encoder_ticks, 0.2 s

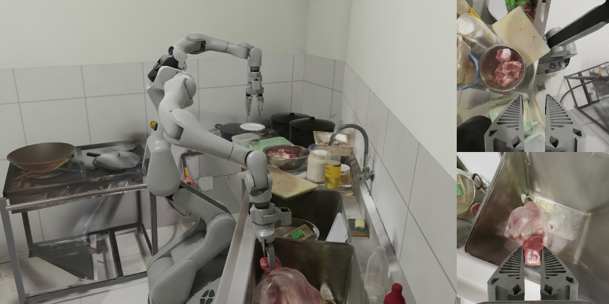R joints -142 -66 51 -93 60 -58 20, 55 -637 279, 14 -1 -99, -9 -100 0, 45. L joints -63 61 137 -99 -26 13 -78, 353 315 570, -2 -9 -100, -97 24 0, 60. Base. Camera -463 -1783 1160, 28 90 -34, 95 -30 0
430,1292,2631,987,2731,1388,2273,45,1336,2744,3611,921,1757,2194,1166,60,0,0,2048

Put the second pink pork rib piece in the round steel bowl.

426,1293,2645,983,2730,1378,2276,42,1336,2744,3611,921,1757,2194,1166,60,0,0,2048
